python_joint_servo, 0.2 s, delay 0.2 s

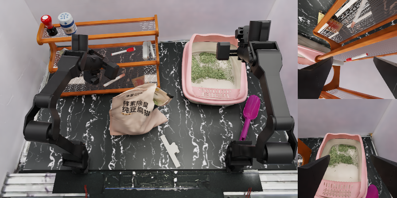R joints -1 69 74 -44 0 0, 353 -313 291, 78 -2 -62, -2 -100 0, 86. L joints -7 83 65 -29 21 -159, 386 190 194, 59 -45 -67, 60 80 0, 81. Camera -270 -11 951, 53 4 -85, 0 -100 -4
right.servo_j([-0.024, 1.204, 1.299, -0.764, -0.002, -0.003])
right.gripper.move(0.086)
left.servo_j([-0.130, 1.444, 1.138, -0.499, 0.373, -2.780])
left.gripper.move(0.081)

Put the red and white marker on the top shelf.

left.servo_j([-0.129, 1.515, 1.197, -0.495, 0.383, -2.787])
left.gripper.move(0.063)
